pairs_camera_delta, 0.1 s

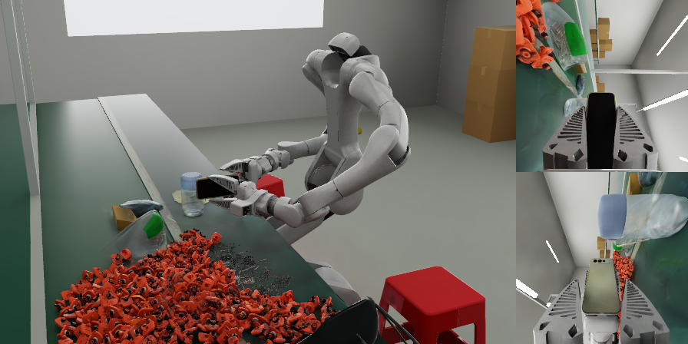R -115 42 1872, -56 28 -78, 0 94 34, 103. L -149 57 1833, -81 -20 56, 0 -94 -34, 72. Camera 825, 0 -94 -34

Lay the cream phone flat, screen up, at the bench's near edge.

R: position x=+2 y=+0 z=+1 rotation rx=+0.0 ry=+0.0 rz=-0.3 grip=+1 | L: position x=+0 y=+0 z=+0 grip=-7
